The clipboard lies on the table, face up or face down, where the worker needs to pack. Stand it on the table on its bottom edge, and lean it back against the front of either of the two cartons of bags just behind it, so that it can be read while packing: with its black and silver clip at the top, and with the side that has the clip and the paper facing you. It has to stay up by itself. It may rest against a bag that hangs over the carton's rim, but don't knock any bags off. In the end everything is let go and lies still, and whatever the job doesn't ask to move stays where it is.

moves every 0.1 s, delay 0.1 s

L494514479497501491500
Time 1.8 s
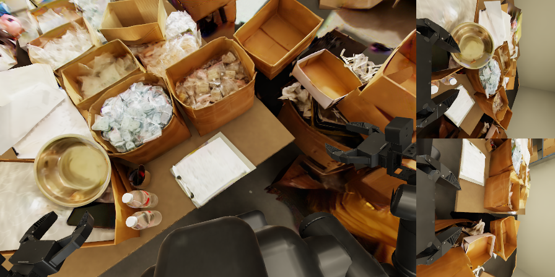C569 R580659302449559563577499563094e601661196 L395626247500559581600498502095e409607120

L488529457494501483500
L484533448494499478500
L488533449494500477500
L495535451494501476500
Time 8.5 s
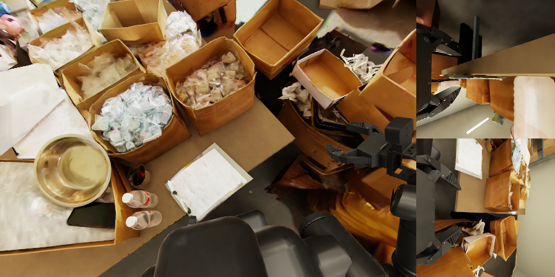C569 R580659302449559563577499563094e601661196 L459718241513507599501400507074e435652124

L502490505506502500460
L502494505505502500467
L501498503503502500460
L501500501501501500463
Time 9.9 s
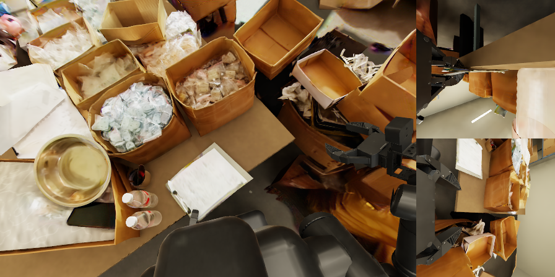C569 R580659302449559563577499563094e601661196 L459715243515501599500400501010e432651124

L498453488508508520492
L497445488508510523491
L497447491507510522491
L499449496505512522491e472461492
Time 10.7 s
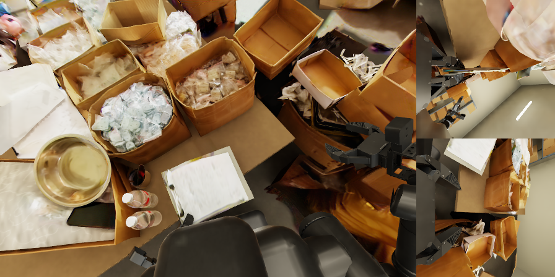C569 R580659302449559563577499563094e601661196 L460680241549508587551417479011e407626122

L507464518500518514491
L507470518500517512491
L507473519501515511491
L507477521501515510491
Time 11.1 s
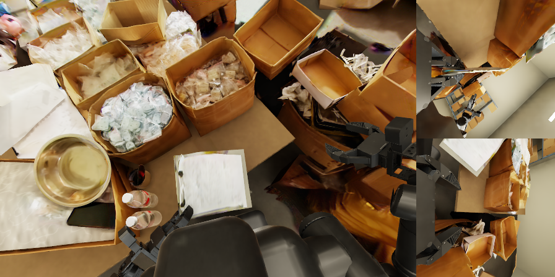C569 R580659302449559563577499563094e601661196 L463670247565520573558425469011e389620134

L508477523501516510491
L508477527501517511491
L509477529502518511491
L509478535502519512491
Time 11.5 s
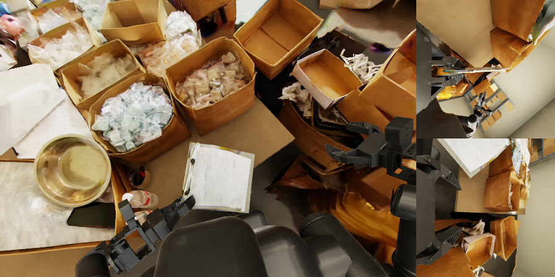C569 R580659302449559563577499563094e601661196 L468663256578531555558431457011e376621149

L508480539502520512491
L500500500500500500491
L500500500500500500491
L501499502
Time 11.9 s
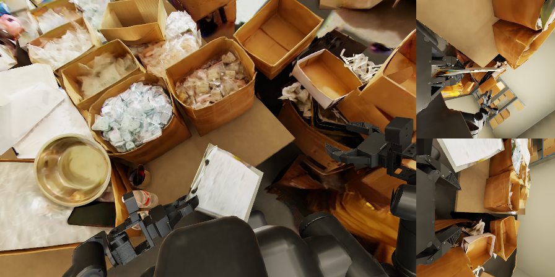C569 R580659302449559563577499563094e601661196 L469663254579534550558432455010e373621155

hold
L500497502
L500497502
L500498502
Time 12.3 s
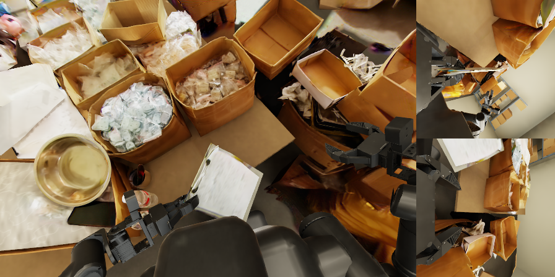C569 R580659302449559563577499563094e601661196 L470664253580535549558432455010e372621156

L500498502
hold
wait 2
L494490498502502502492
L487481496503503504492
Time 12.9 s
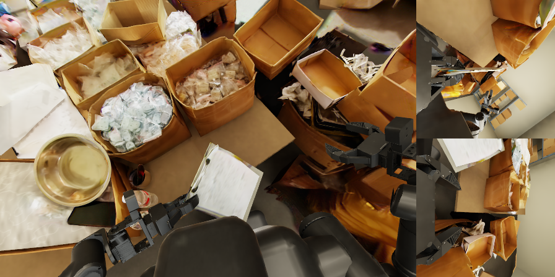C569 R580659302449559563577499563094e601661196 L469662253580535548557432455010e373621155

L483475499505503506492
L482475499505503506492
L484477501505504506492
L485478505505504506492
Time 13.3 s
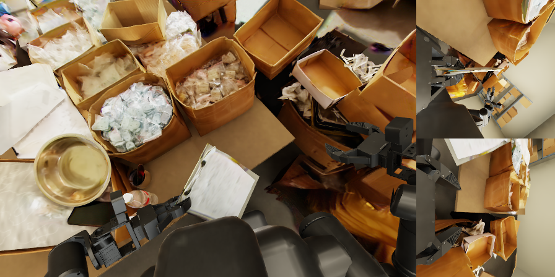C569 R580659302449559563577499563094e601661196 L463652252580538545559439447010e373620155

L492481516503506506492
L499484524501508506492
L504488531500510506492
L507489535500510506492
